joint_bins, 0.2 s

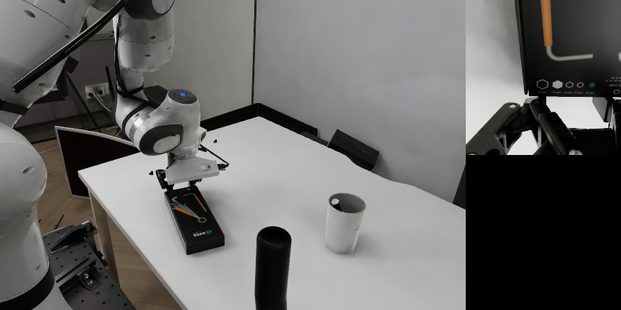R joints 11 38 20 -130 26 180 -72, 476 295 14, 10 28 -95, -95 32 0, 49. Camera -14 -527 630, 57 68 -47, 77 -64 0

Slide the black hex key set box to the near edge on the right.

134 121 116 120 121 122 129 151
